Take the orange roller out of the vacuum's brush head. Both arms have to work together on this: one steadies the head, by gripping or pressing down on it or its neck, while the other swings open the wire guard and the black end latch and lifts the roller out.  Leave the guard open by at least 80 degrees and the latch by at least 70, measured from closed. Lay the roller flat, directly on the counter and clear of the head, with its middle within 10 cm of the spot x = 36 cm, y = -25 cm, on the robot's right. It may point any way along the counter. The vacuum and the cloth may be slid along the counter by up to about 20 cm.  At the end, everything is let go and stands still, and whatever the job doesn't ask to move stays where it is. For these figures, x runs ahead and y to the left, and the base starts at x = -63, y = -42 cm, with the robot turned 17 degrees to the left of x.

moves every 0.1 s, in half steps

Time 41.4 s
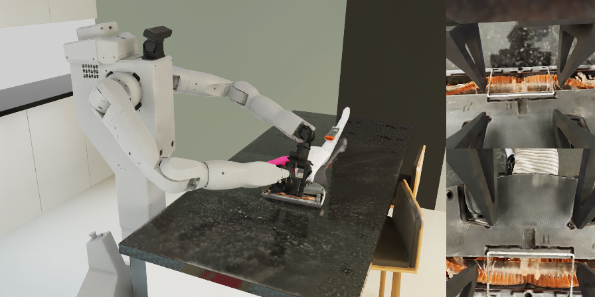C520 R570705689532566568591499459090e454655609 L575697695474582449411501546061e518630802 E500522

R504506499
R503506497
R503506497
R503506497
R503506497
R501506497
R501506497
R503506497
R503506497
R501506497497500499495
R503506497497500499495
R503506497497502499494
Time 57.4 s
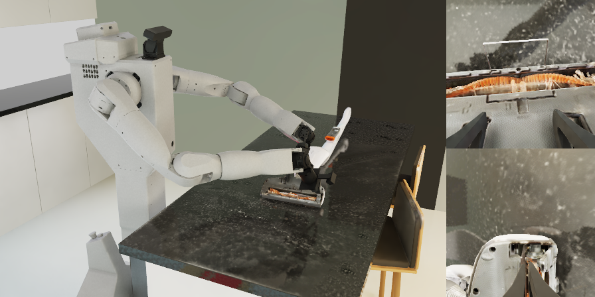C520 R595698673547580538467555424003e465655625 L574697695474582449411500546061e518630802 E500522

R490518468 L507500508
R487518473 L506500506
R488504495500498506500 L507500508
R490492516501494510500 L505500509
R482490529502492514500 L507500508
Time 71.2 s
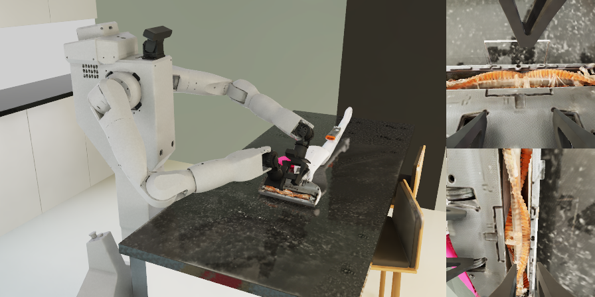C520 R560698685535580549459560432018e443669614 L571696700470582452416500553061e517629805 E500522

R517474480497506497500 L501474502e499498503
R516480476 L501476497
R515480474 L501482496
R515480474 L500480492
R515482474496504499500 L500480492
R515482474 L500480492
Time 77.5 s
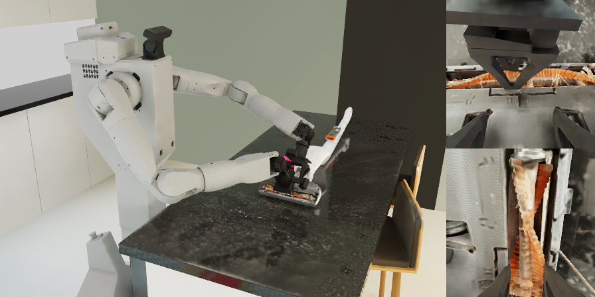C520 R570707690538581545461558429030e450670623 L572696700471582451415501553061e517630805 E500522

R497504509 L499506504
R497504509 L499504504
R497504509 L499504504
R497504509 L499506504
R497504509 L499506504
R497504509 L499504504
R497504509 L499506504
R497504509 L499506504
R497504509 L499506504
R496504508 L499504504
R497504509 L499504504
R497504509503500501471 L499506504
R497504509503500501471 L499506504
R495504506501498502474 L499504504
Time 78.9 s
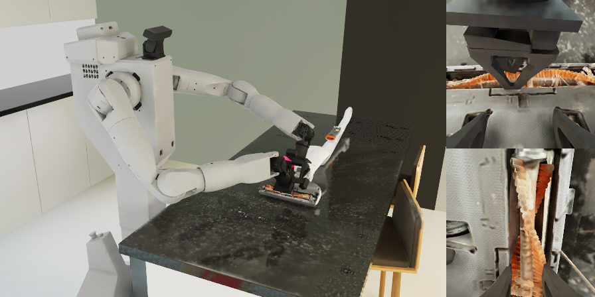C520 R570707691539580545461559429027e450670623 L572696700471582451415501553061e517630805 E500522

R497504505501498502474 L499506504
R497504505500500500474 L499504504
R497504503 L499506504
R495504506 L499504504
R495504506 L499504504
R495504506 L499504504
R495504506 L499504504
R495504506 L499504504
R495504506 L499504504
R495504506 L499504504
R495504506 L499504504
R495504506 L499504504
R495504506 L499504504
R495504506 L499504504
R495504506 L499504503
R492498500 L499504504
R491494497 L499504504
R489492491 L499504504
R487486485 L499504504
R486476483 L499504504
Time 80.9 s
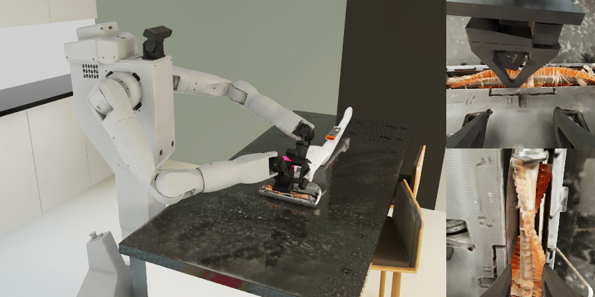C520 R569707690539580545460559430027e449670622 L572696700470582451415501553061e517630805 E500522

R486468481 L499504504
R486454475 L499504504
R485444471 L501504504
R483436467 L501504502
R486434462 L499504503
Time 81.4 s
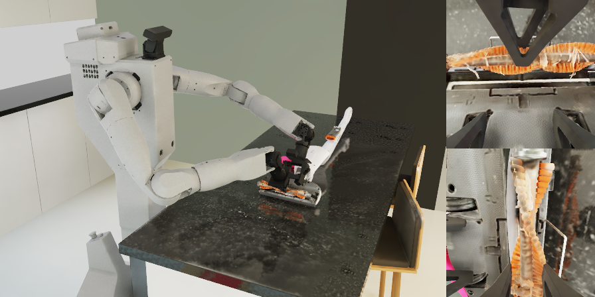C520 R564700687536581546460558429027e446669617 L573696700471582450415501553061e517630805 E500522

R496450468 L499504504
R506468473 L499504504
R506482486 L499504503
R504484492 L499504504
R504486492 L499504504
R506486492 L499504504
R503490495 L499504504
R501492497 L499504504
R501492497 L499504504
R501492497 L499504504
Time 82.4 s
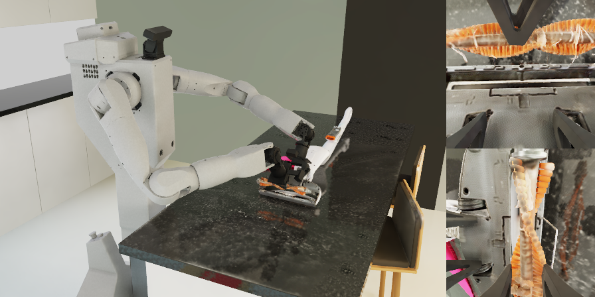C520 R563695683537581545461558429027e446666613 L573696699471582450415501553061e517630805 E500522

R503494497 L499504504
R501496497 L499504504
L499504504
L499504504
L499504504
L499504504
R496484495 L499504504
R495468491 L499504504
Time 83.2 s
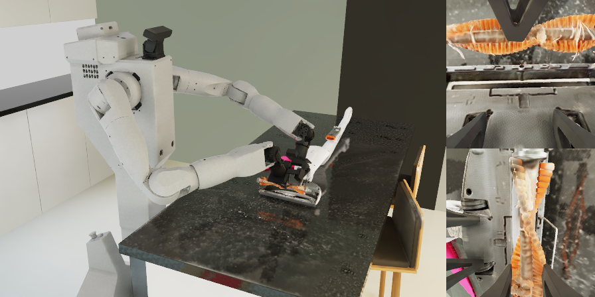C520 R563693682538581545461558429027e445666612 L573696700470582450415501553061e517630805 E500522

R488466481 L499504504
R483468472 L497502505
R473482462e469482480 L497504505e497486497
R466496458 L495502506
R460514452 L497504505
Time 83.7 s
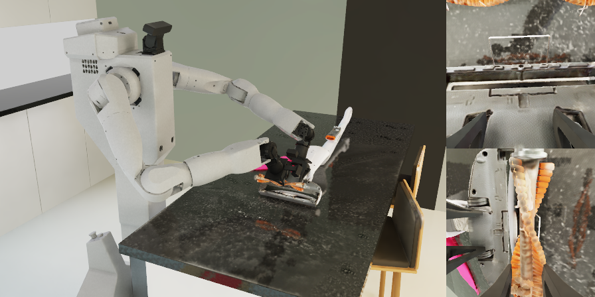C520 R559687674539580545461559429027e439661608 L573696699471582450415502552061e517627804 E500522

R459524448 L497504505
R455534445 L497504505
R455540445 L497504505
R470528463 L497504505
R473530462 L497504505
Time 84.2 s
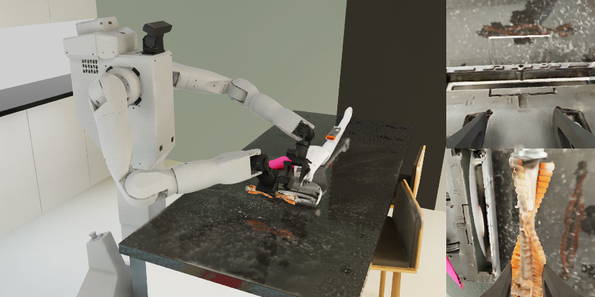C520 R550695662538581545460558429027e428662601 L573696699471582450415502552061e516627804 E500522

R471534461 L497504505
R476524470e475472462 L497504505
R473536462e474468458 L497504505
R476534457 L497504505
R489516466 L497504505
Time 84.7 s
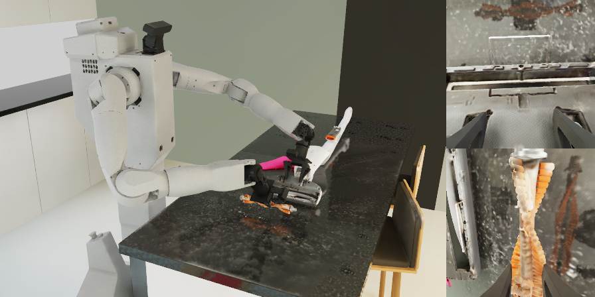C520 R545701654538580545461559429027e421659594 L573696699471582450415502552061e516627804 E500522

R487526479 L497504505
R485532486 L497504505
R484532488e488492489 L497504505
R488528489e493490490 L497504505
R493522485 L497504505
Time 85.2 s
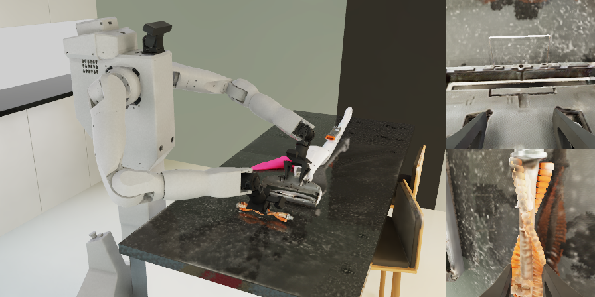C520 R541709651537581546461558429027e418658593 L573696699471582450415502552061e516627804 E500522

R499512490 L497504505
R498510494 L497504505
R497514499 L497504505
R497516499 L497504505
R496520501 L497504505
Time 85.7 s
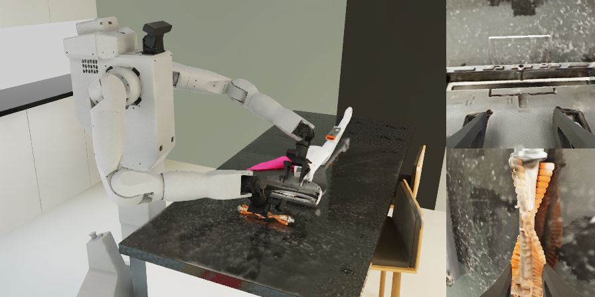C520 R542710649539580545461559429027e418659593 L573696699471582450415502552061e516627804 E500522

R497514503 L497504505
R496508501 L497504505
R496508501 L497504505
R496508501 L497504505
R496508501 L497504505
R496508501 L497504505
R496506501 L497504505
R496506501 L497504505
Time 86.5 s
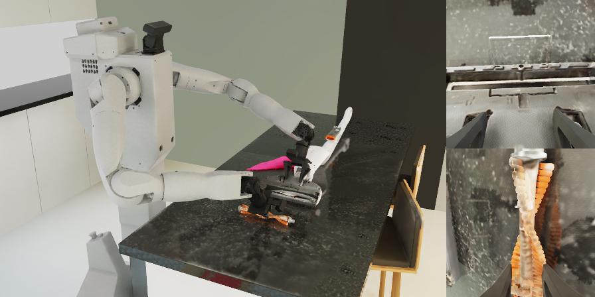C520 R543711649539580546461559430027e418659593 L573696699471582450415502552061e516627804 E500522

R496506501 L497504505
R496504501 L497504505
L497504505
L497504505
L497504505
R497498499501500502516 L497496505
R497498499501500502516 L497488505
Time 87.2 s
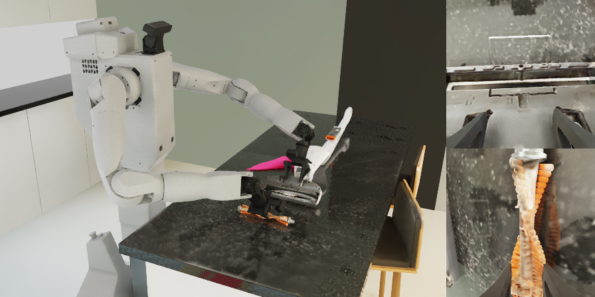C520 R542711649539580545461559429033e418659593 L573696699471582450415502552061e516627804 E500522

R498498501501500502514 L497478505
R503490503 L497466505
R498478494 L506438511
R494468487 L515412514
R495470485 L521412508
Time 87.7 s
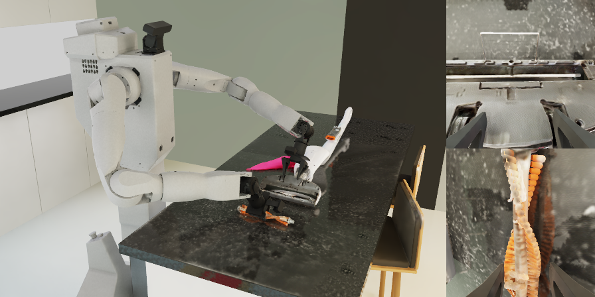C520 R540711649537581545460558429041e417658592 L571692703469583454415497553061e516625807 E500522

R497464484 L526402502492498496500
R496456487 L519396500493500498500
R497456490 L515402500493502498500
R498446486 L515428495495500497500e502484506
R500436487 L508452491e501494502
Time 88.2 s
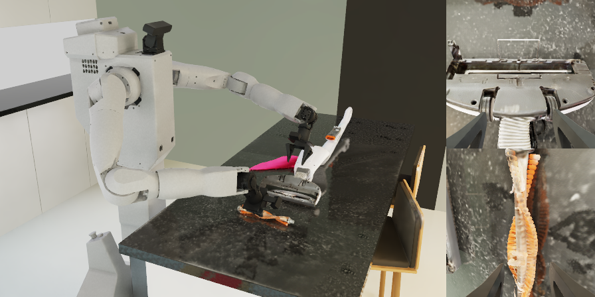C520 R537704646536582545459557429041e414657590 L575678705471583453414499551061e517620809 E500522

R503434489 L501472489
R503448497e489542533 L495480491
R490480520e493552544 L501472489
R488490527 L505466488493502498500
R495480518 L503470491495502497500
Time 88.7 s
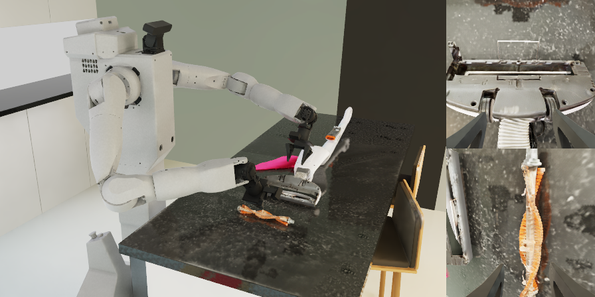C520 R537695643537582544459557429041e412665597 L575678705470583452414499552061e517620809 E500522

R499474511 L503480495
R503468501 L501490497
R505468494 L499496498
R503466497 L500494500
R503472497
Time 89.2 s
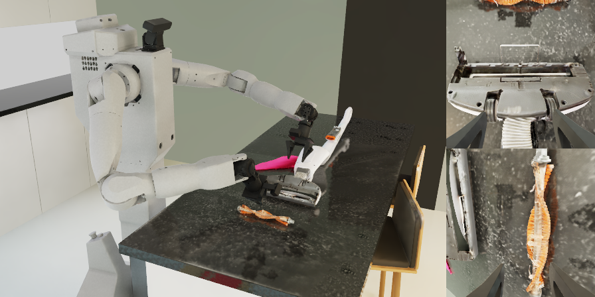C520 R536692644537581545460558429041e412664598 L575675705470582452415500552061e517618809 E500522

R503478497
R504482499
R504484499
R504484499
R504484499
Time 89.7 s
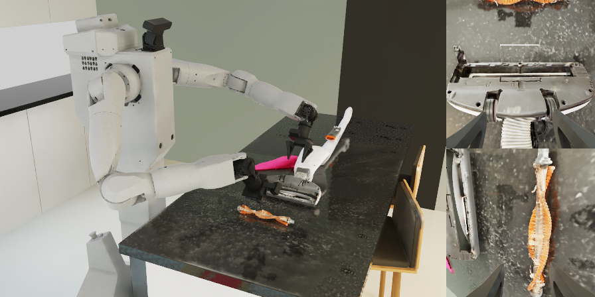C520 R536691644538581545460558429041e411663597 L575675705470582452415500552061e517618809 E500522

R504488499
R502492499
R502494499
R500496500
R500496500
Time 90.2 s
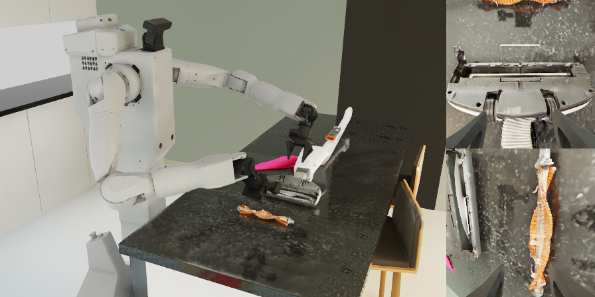C520 R537690644538581545461558429041e411663597 L575675705470582452415500552061e517618809 E500522

R500496500
hold
hold
hold
hold
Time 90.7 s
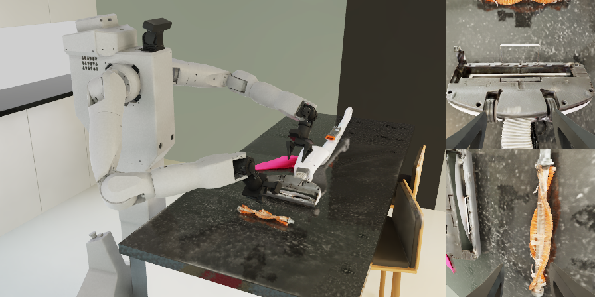C520 R537690644538581545461559429041e411663597 L575675705470582452415500552061e517618809 E500522

hold
hold
hold
hold
hold
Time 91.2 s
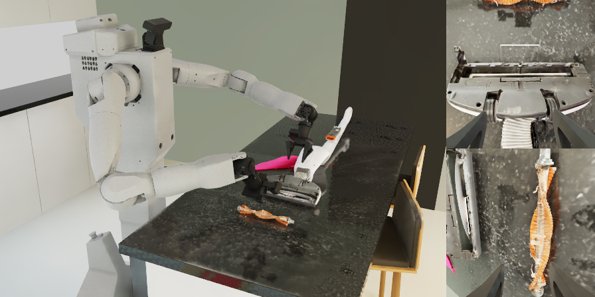C520 R537690644538581545461559429041e411663597 L575675705470582452415500552061e517618809 E500522

done
